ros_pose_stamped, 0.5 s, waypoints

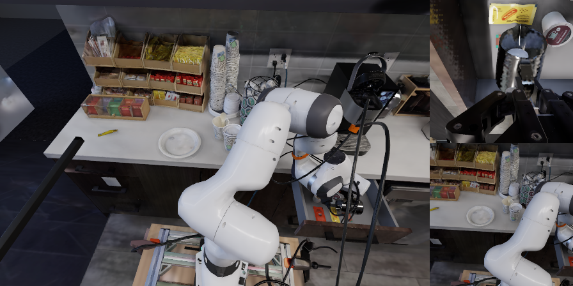R 315 -548 -24, 1 -54 -84, 100 2 0, 15. Camera -204 2 852, 67 8 -74, 12 -99 0
pose: {position: {x: 0.3150, y: -0.5482, z: -0.0244}, orientation: {x: 0.672, y: 0.685, z: -0.195, w: 0.201}}
gripper: {position: 0.0151}

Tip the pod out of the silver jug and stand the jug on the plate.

pose: {position: {x: 0.3220, y: -0.5251, z: -0.0313}, orientation: {x: 0.625, y: 0.646, z: -0.304, w: 0.315}}
gripper: {position: 0.0000}
